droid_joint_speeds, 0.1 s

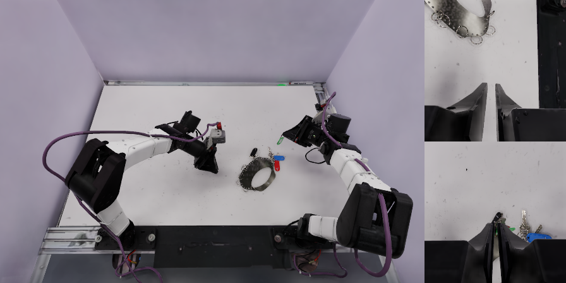R joints -14 76 42 -4 -36 19, 350 -279 150, 76 42 -50, 5 -81 -59, 3. L joints -35 100 63 -23 55 26, 222 -6 118, -24 -83 -50, -91 1 42, 13. Camera -110 11 854, 52 0 -86, 0 -100 0

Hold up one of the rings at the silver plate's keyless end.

[0.01, -0.02, -0.03, 0.06, 0.03, 0.04, 1.00, -0.21, 0.56, 0.59, -0.41, 0.05, 0.87, 0.87]
